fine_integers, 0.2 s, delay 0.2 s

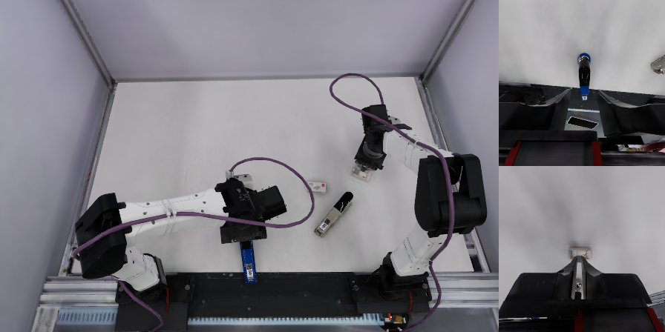R 353 -295 50, 37 -20 -91, -48 -88 0, 11. L 116 69 107, 29 4 -96, 12 -99 0, 57. Camera -167 28 963, 50 3 -87, 0 -100 -3
35285,-29518,4988,28766,-7281,6376,1113,11596,6868,10668,-30825,-1882,-4616,5736

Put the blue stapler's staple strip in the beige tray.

35101,-29699,2724,28748,-7422,6326,560,11574,6863,10663,-30831,-1888,-4597,5796
